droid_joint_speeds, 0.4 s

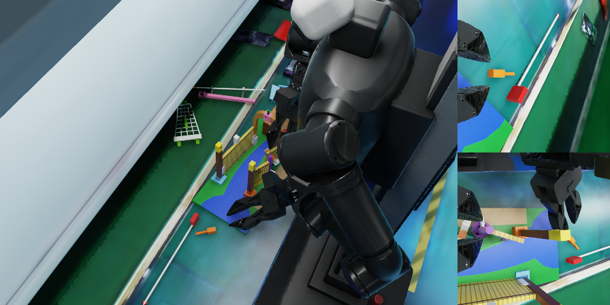R joints -18 -43 49 -157 -56 89 -11, 161 -11 161, 10 50 -86, 98 -18 1, 20. L joints 44 15 -34 -112 15 -17 67, 192 214 63, 69 51 -52, 60 -80 1, 29. Camera -68 731 1265, 26 -50 -83, -89 -46 0

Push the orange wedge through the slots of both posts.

[0.00, 0.00, 0.00, 0.00, 0.00, 0.00, 0.00, 0.79, -0.03, -0.02, -0.01, 0.05, 0.01, -0.05, 0.03, 0.67]
